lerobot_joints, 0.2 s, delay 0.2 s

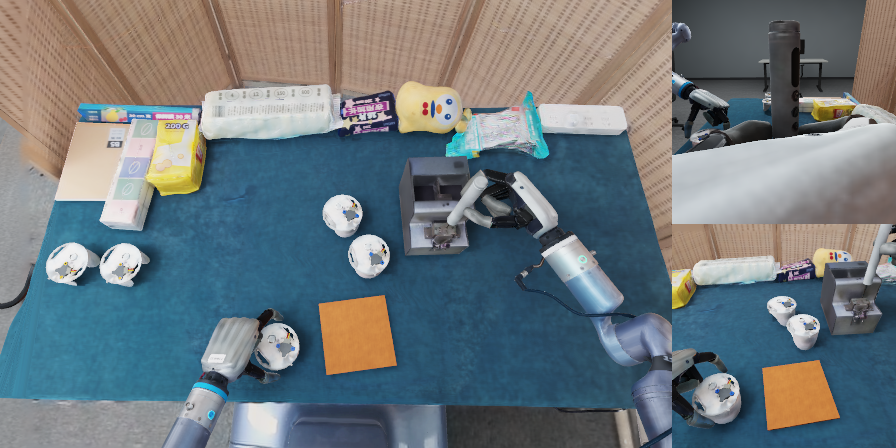R joints 24 -103 79 -52 -12 -39 -52, 494 -171 234, -9 100 3, 100 9 -1, 19, tips 1 98 119, -11 117 144, -13 82 82, -29 80 72, -47 77 73. L joints -8 -97 0 -114 66 73 45, 242 148 58, 6 -64 -77, 100 9 0, 94, tips -1 66 146, 10 153 154, 20 77 85, 31 83 75, 48 83 70. Camera 215 17 829, 35 5 -94, 9 -100 -1
{"right_j1.pos": 23.5, "right_j2.pos": -102.5, "right_j3.pos": 79.4, "right_j4.pos": -51.6, "right_j5.pos": -11.6, "right_j6.pos": -39.2, "right_j7.pos": -51.5, "right_grip.pos": 19, "right_thumb_x.pos": 1.4, "right_thumb_y.pos": 98.3, "right_thumb_z.pos": 118.8, "right_index_x.pos": -10.6, "right_index_y.pos": 117.1, "right_index_z.pos": 144.1, "right_middle_x.pos": -13.3, "right_middle_y.pos": 82.0, "right_middle_z.pos": 81.8, "right_ring_x.pos": -28.9, "right_ring_y.pos": 79.7, "right_ring_z.pos": 72.4, "right_little_x.pos": -47.5, "right_little_y.pos": 76.9, "right_little_z.pos": 72.6, "left_j1.pos": -7.9, "left_j2.pos": -97.3, "left_j3.pos": -0.4, "left_j4.pos": -114.3, "left_j5.pos": 66.1, "left_j6.pos": 72.9, "left_j7.pos": 44.7, "left_grip.pos": 94, "left_thumb_x.pos": -1.5, "left_thumb_y.pos": 65.9, "left_thumb_z.pos": 145.8, "left_index_x.pos": 10.1, "left_index_y.pos": 152.7, "left_index_z.pos": 153.7, "left_middle_x.pos": 19.6, "left_middle_y.pos": 77.1, "left_middle_z.pos": 84.8, "left_ring_x.pos": 30.6, "left_ring_y.pos": 83.1, "left_ring_z.pos": 74.6, "left_little_x.pos": 47.6, "left_little_y.pos": 82.9, "left_little_z.pos": 69.9}

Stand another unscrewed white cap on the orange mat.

{"right_j1.pos": 23.5, "right_j2.pos": -102.5, "right_j3.pos": 79.4, "right_j4.pos": -51.6, "right_j5.pos": -11.6, "right_j6.pos": -39.2, "right_j7.pos": -51.5, "right_grip.pos": 0, "right_thumb_x.pos": 1.2, "right_thumb_y.pos": 97.9, "right_thumb_z.pos": 119.6, "right_index_x.pos": -10.6, "right_index_y.pos": 117.1, "right_index_z.pos": 144.1, "right_middle_x.pos": -13.3, "right_middle_y.pos": 82.0, "right_middle_z.pos": 81.8, "right_ring_x.pos": -28.9, "right_ring_y.pos": 79.7, "right_ring_z.pos": 72.4, "right_little_x.pos": -47.5, "right_little_y.pos": 76.9, "right_little_z.pos": 72.6, "left_j1.pos": -7.8, "left_j2.pos": -97.4, "left_j3.pos": -0.4, "left_j4.pos": -114.2, "left_j5.pos": 66.3, "left_j6.pos": 72.9, "left_j7.pos": 44.6, "left_grip.pos": 60, "left_thumb_x.pos": -1.7, "left_thumb_y.pos": 72.6, "left_thumb_z.pos": 143.3, "left_index_x.pos": 10.9, "left_index_y.pos": 148.6, "left_index_z.pos": 154.2, "left_middle_x.pos": 19.6, "left_middle_y.pos": 77.1, "left_middle_z.pos": 84.8, "left_ring_x.pos": 30.6, "left_ring_y.pos": 83.1, "left_ring_z.pos": 74.6, "left_little_x.pos": 47.6, "left_little_y.pos": 82.9, "left_little_z.pos": 69.9}
